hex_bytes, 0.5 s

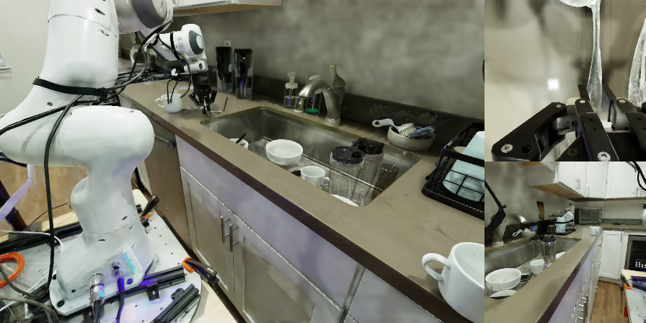R -165 330 1043, 14 97 -21, 81 1 59, 18. Camera 349, 0 50 87, 100 0 0

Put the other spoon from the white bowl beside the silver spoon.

8067FC8007F88067FEFFF
